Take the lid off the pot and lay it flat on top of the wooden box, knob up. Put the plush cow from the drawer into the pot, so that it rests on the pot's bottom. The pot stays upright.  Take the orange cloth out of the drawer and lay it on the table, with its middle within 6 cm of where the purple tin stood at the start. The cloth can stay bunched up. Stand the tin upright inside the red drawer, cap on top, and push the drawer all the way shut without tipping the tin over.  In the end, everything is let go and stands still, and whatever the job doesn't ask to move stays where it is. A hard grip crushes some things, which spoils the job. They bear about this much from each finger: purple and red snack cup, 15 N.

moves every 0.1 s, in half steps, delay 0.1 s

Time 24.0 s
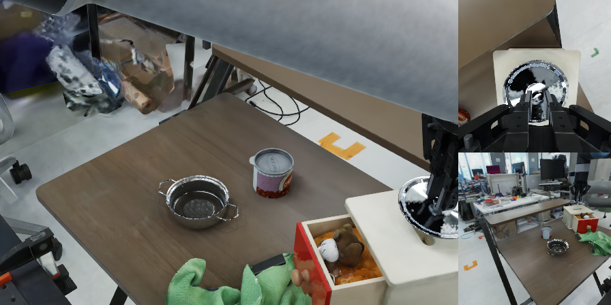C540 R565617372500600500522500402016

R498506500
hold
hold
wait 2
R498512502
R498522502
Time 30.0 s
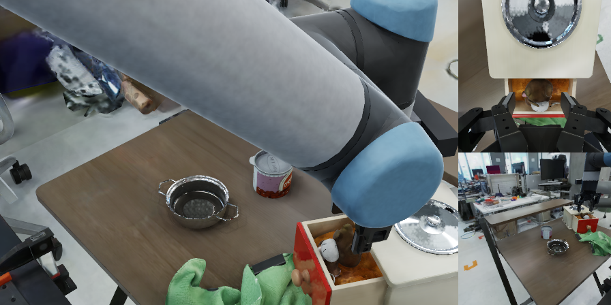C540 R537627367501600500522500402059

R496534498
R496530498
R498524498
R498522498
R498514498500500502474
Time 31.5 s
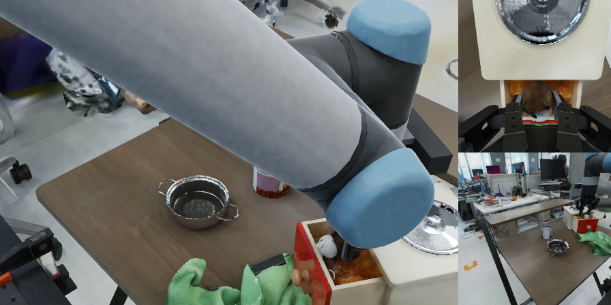C540 R536631367499600500522500402034

R504458500
R504460500
R504458500
R504458500
R504456500
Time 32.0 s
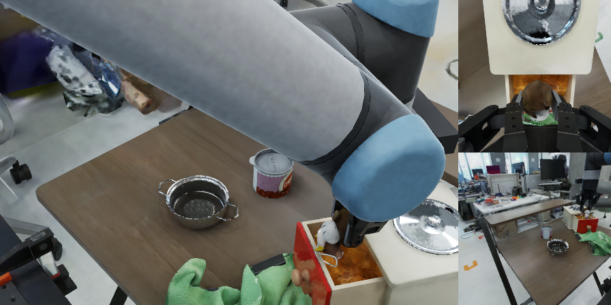C540 R536624367499600500522500402034

R504458500
R504458500
R504458500
R504456500
R504456500
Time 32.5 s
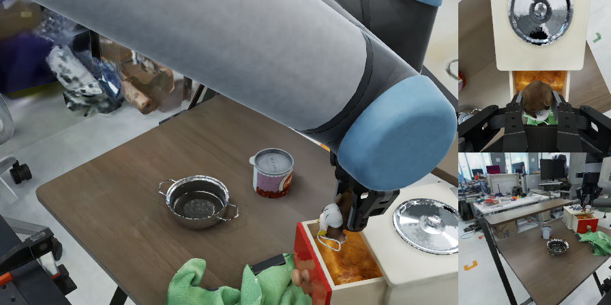C540 R536617367499600500522500402034

R504458500
R504470500
R504480500
R504488500
R504490500
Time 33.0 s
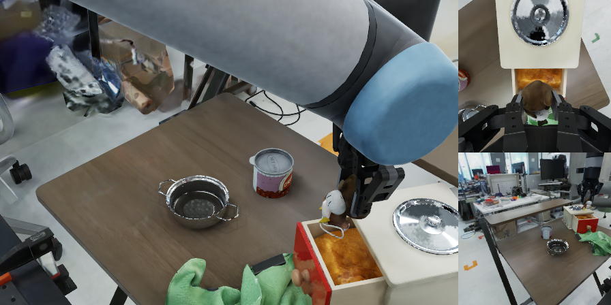C540 R536612367499600500522500402034

R504490500
R504490500
R502492500
hold
hold
hold
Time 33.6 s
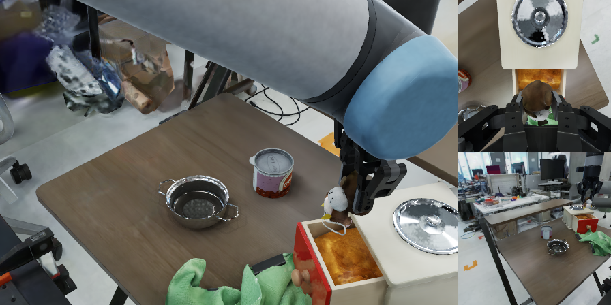C540 R537611367500600500522500402034

hold
R478518530
R417560600
R333612677
R362592638
R330602634
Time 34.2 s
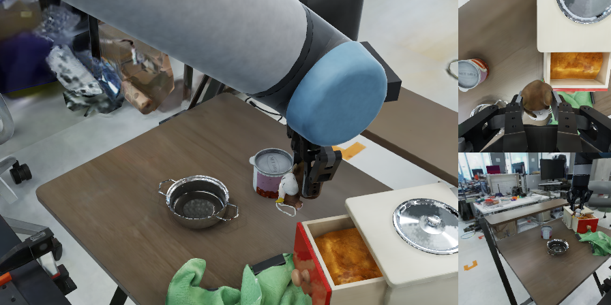C540 R520621386501600501522500402034

R320598617
R338588601
R401552550
R462524515
R468522510
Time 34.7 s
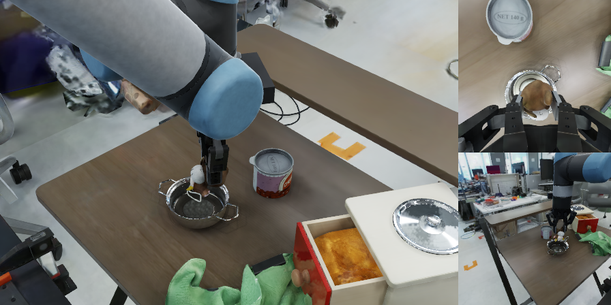C540 R492636406501600501522501402034

R494510499
R494510497
R494510497
R494510497
R496508500
R496504500
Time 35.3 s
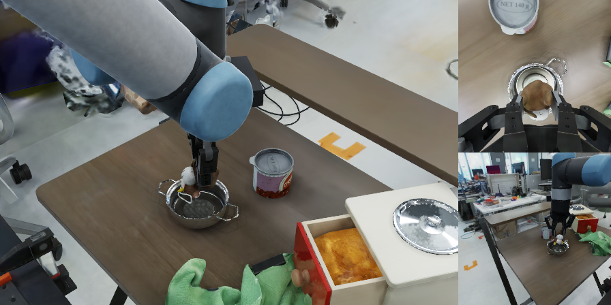C540 R490638407500600500522500402034

hold
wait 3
R501510504
R501518508
R501528508
R501528504
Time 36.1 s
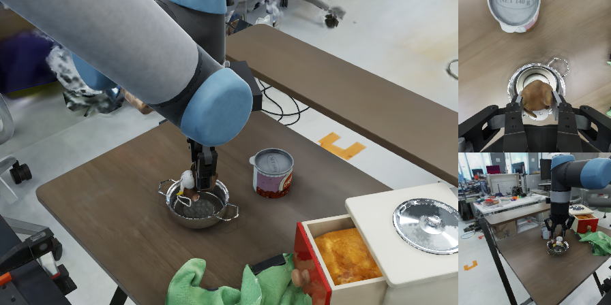C540 R489640407500600500522500402034

R502530502
R502528502
R502526500
R502524500
R502520500
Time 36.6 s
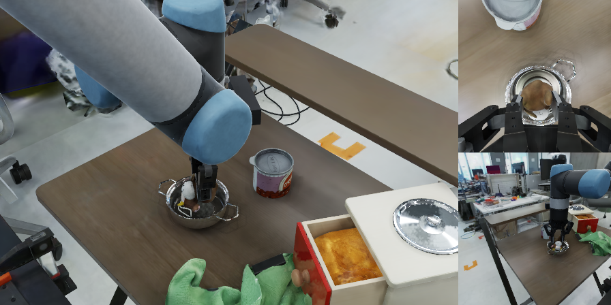C540 R489646408500600500522500402034

R502516500
R502508500500500500524
R502504500500500500524
R502500500500500500522
R502500500500500500510
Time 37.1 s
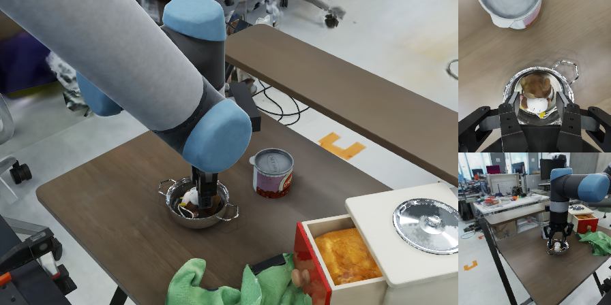C540 R489649408500600500522500402053

R502490500
R502480500
R502472500
R502468500
R502466500500500500488
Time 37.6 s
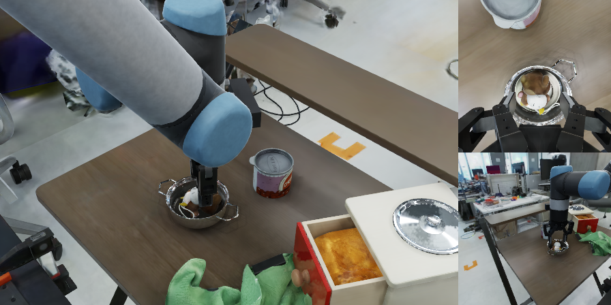C540 R489646407500600500522500402058

R504464502500500500488
R504464502500500500490
R504464502
R502474500
R502484500
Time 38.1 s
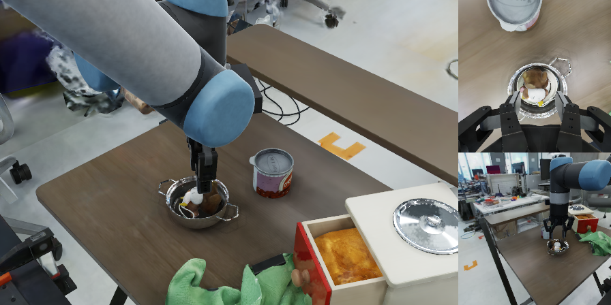C540 R489640407499600499522499402046

R504492502
R502492502
R502492500
R500496500
hold
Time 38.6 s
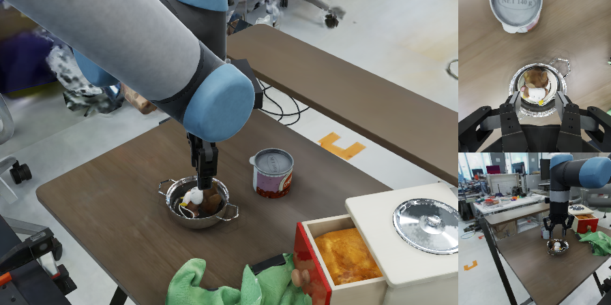C540 R489639408500600500522500402046

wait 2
R532490482
R607468433
R690440365
R734422306
R657446360
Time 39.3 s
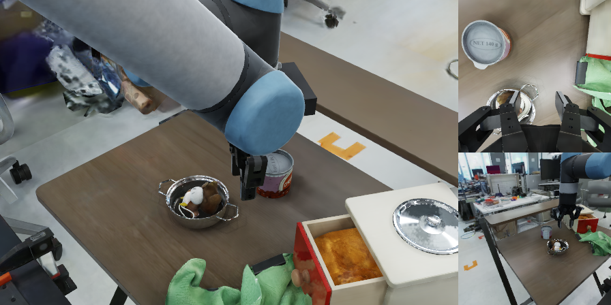C540 R511633393499600500522500403046

R626452367
R583466404
R571470418
R519490478
hold
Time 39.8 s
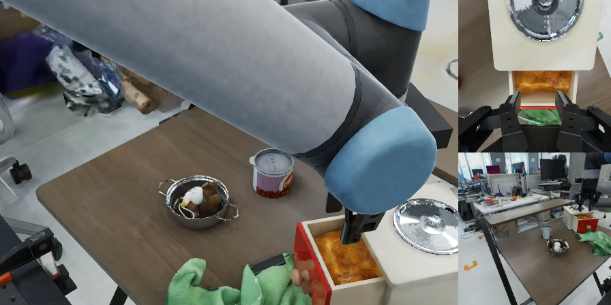C540 R534624368499600500522500402046

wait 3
R502510498
R502522498
R500534498
R498538498
R496540498
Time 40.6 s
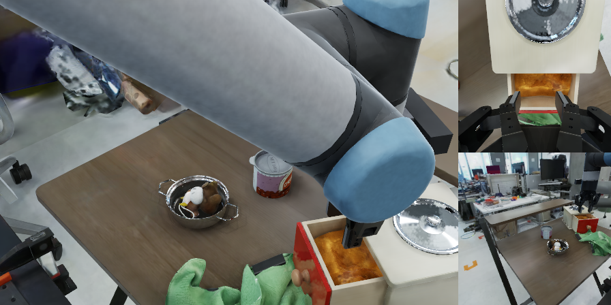C540 R535626368500600500522500402046

R498540498
R496542498
R496542498
R496538498
R496534498
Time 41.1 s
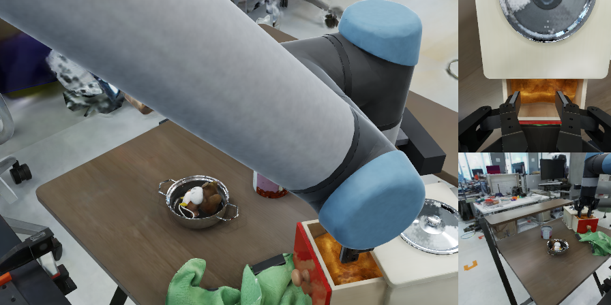C540 R535633368500600500522500402046

R496528498
R496524498
R497518490
R498514482
R501512476
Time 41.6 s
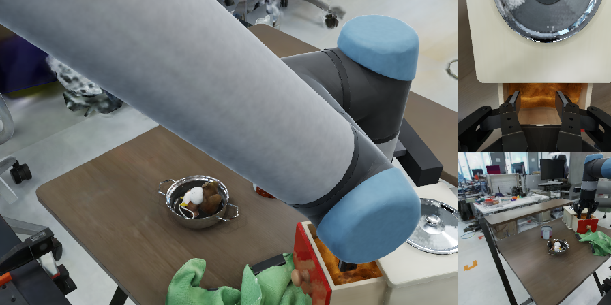C540 R535637367500600500522500402046

R501508476
R500504484
R499502492
R498492498
R499482496
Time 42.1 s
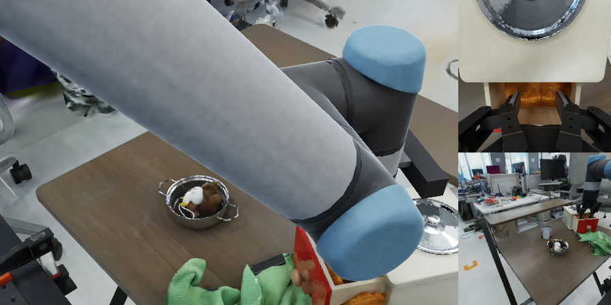C540 R536637364500600500522500402046

R498480504
R497486510
R496496520
R495498524
R495500522
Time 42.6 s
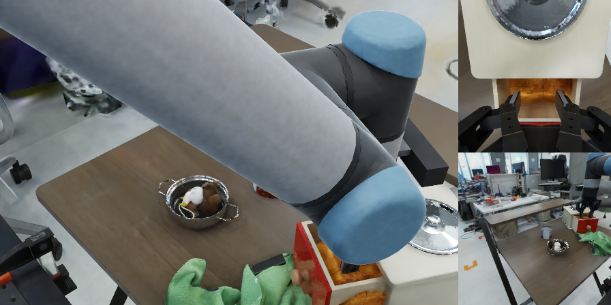C540 R535634366500600500522500402046

R496508516
R497516510
R497520506
R498520502
R498520498
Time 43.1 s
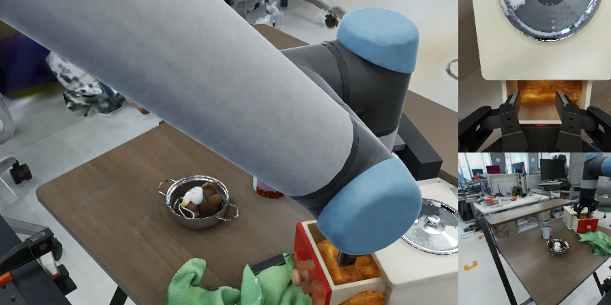C540 R535635368500600500522500402046

R499520496
R497516496
R497512496
R496510498500500500478
R496510498500500500478
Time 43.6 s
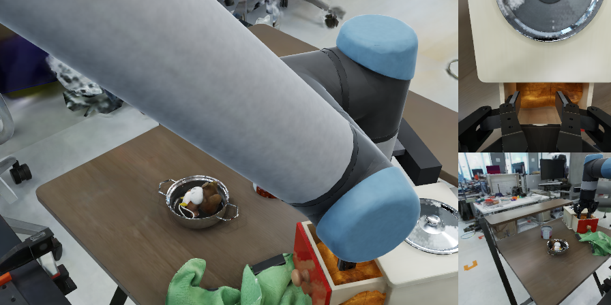C540 R535636368500600500522500402045

R496510498500500502480
R496508498500500502494
R494500497
R490494497
R486494496500500500476
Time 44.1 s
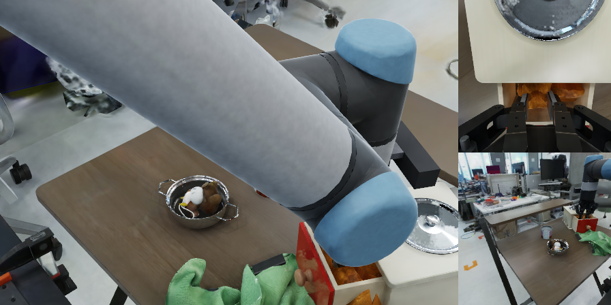C540 R534637367500600500522500403024

R488496499500500500476
R490496499500500500477
R492494499500500500478
R492494499500500500478
R494494499
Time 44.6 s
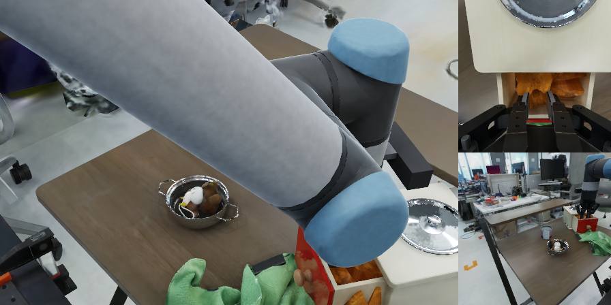C540 R532637367499600500522500402022

R496494501
R494494501
R494494501
R494494499
R496494501
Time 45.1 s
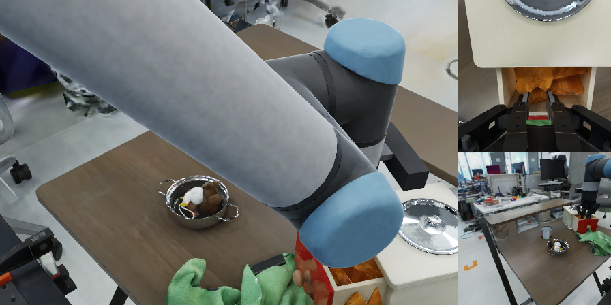C540 R531637366499600500522500402021

R496494501
R494492501
R494492501
R494492501
R496494501
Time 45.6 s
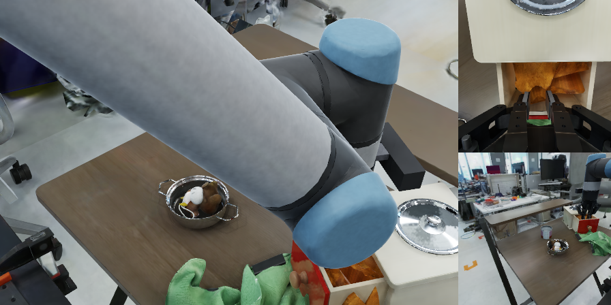C540 R530637366499600500522500402021

R498494502
R500494502
R500494502
R500494502
R500494502
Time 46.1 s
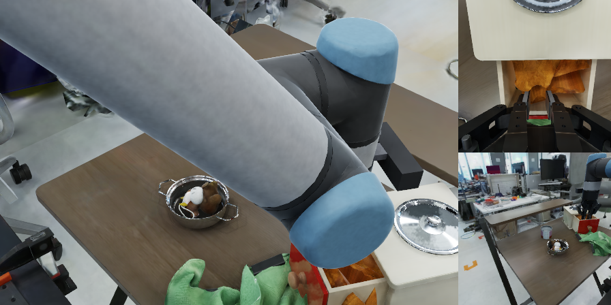C540 R529636366499600500522500402020

R500496502
hold
hold
hold
hold
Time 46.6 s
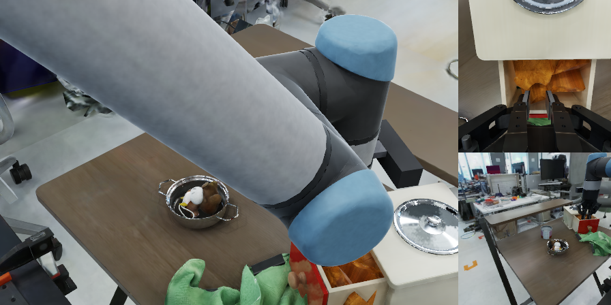C540 R529636366500600500522500402020

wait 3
R490498499
R482496496
R482496496
R488488497
R490480499
R490472499
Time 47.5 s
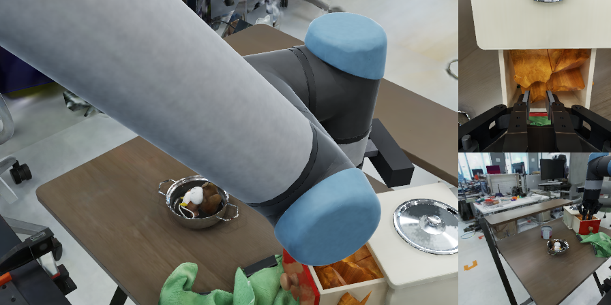C540 R526634366500600500522500402020

R492472499
R492472497
R492472497
R490472497
R490472499
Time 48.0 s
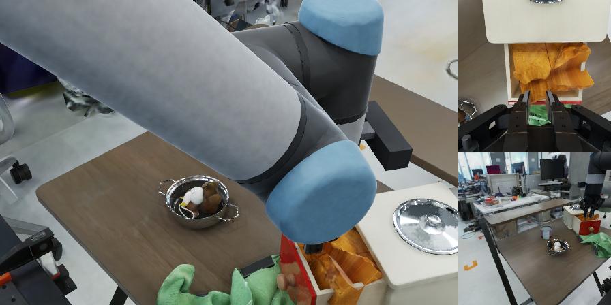C540 R525628365500600500522500402020

R492482499
R498492500
hold
hold
hold
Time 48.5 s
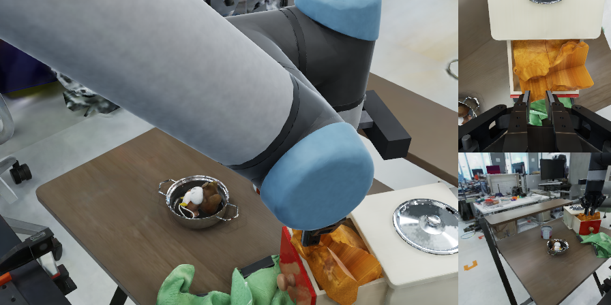C540 R524625365500600500522500402020

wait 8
R496492498
R494482497
R492474497
R492474497
R490472499
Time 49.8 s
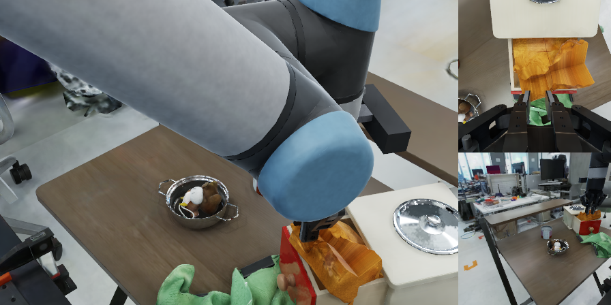C540 R523622365499600500522500403020

R490472499
R492468499
R496466500
R498464500
R500466500
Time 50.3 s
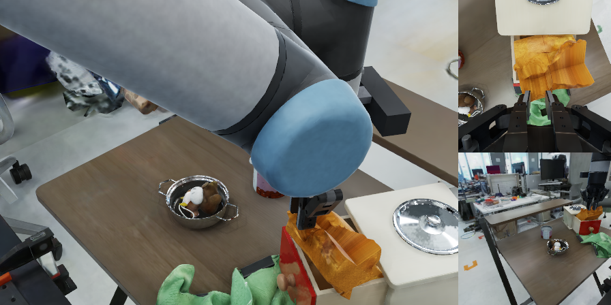C540 R521616364499600500522500402020

R500466500
R500464500
R502460500
R502464502
R502464502
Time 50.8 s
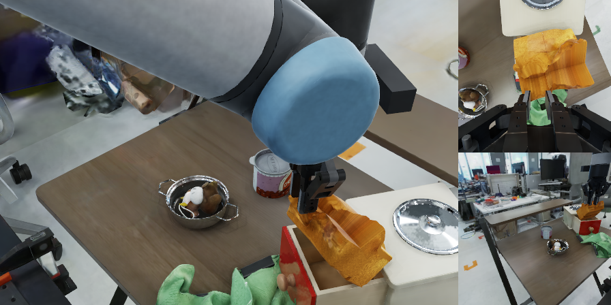C540 R521608364499600500522500402020

R500464500
R500460500
R500464500
R502476500
R502488500
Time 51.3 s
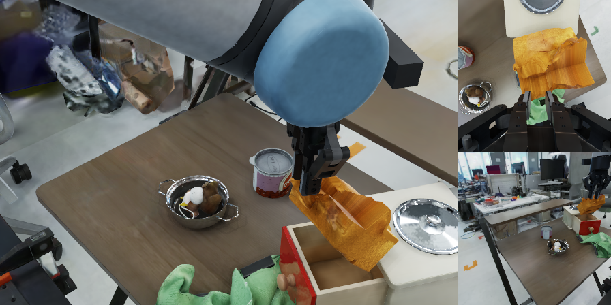C540 R521602364499600500522500403020

R502494500
R502496500
R502496500
R500496500
hold
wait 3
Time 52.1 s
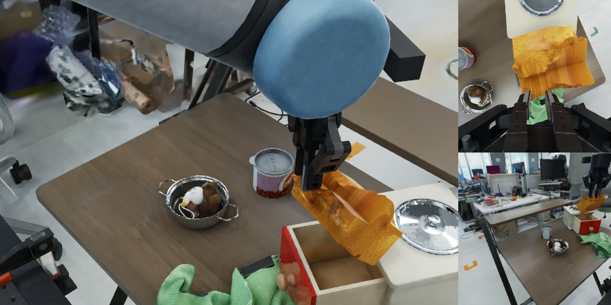C540 R521601364500600500522500403020

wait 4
R499504506500500498490
R496512518499502492490
R491522537500506484490
R483532554501510478490
R475538567503512474490
R464540576504512470490
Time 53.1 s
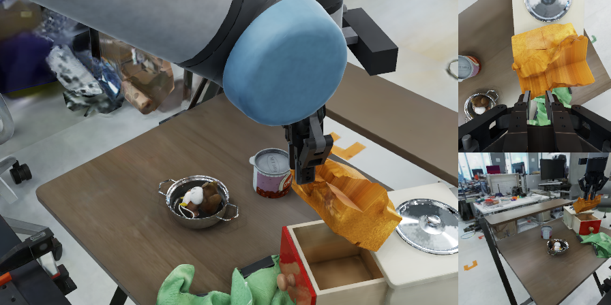C540 R520604371511599500518498402020

R456540579506514467490
R448534580510514467490
R442528573514514469490
R442520563515512474490
R445516552515512478490
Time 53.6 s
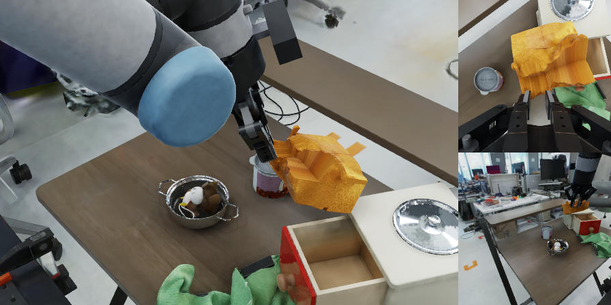C540 R510610388536593506507503400019

R455512539512510483490
R469510524509506491490
R483508510
R492508503
R496508501
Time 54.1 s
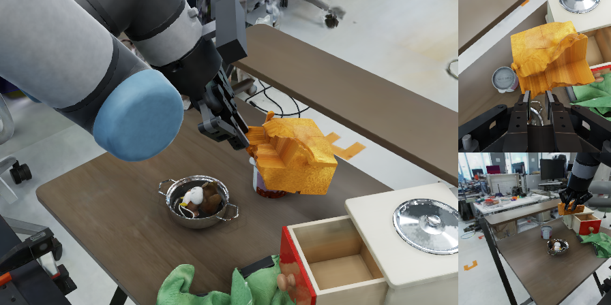C540 R503611395546588511502511401019

R496508501
R496508501
R498504502
R498502500
hold
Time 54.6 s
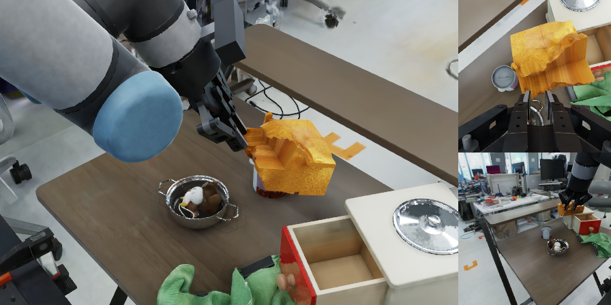C540 R503612395545588510502511401019

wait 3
R499510506500504500490
R497520510500506500490
R496528514500510498490
R497526512500510498490
R497526512500510500490
R497526510500510500490
